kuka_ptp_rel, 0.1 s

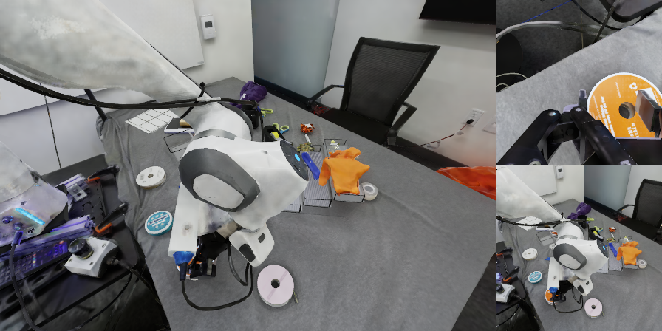R joints -53 43 6 -96 -15 101 -11, 298 -401 75, -54 32 -78, 50 86 0, 53. Camera 308 -656 537, 40 62 -68, 81 -58 -6

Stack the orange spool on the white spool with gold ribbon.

PTP_REL {A1 0.01, A2 0.17, A3 -0.09, A4 -0.10, A5 0.00, A6 0.32, A7 -0.04}
GRIP(53.5)
